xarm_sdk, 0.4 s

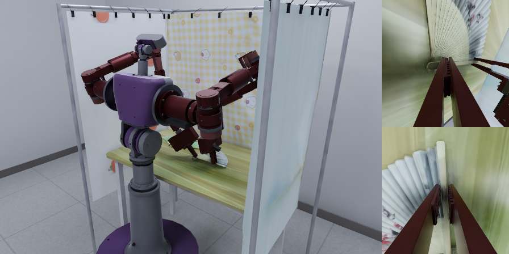R 348 -163 27, 3 -24 -97, -100 -8 -1, 10. L 331 -40 34, 21 -57 -79, 28 -74 61, 0. Camera -810 -966 741, 72 60 -34, 64 -77 0
right.set_servo_cartesian([347.9, -163.2, 27.1, -179.3, -14.2, -85.8])
right.set_gripper_position(92)
left.set_servo_cartesian([331.0, -39.9, 34.2, 142.4, 0.3, 20.3])
left.set_gripper_position(0)

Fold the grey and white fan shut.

right.set_servo_cartesian([311.3, -162.4, 25.9, -179.6, -14.1, -102.6])
right.set_gripper_position(47)
left.set_servo_cartesian([328.6, -37.7, 32.7, 143.6, 0.6, 20.4])
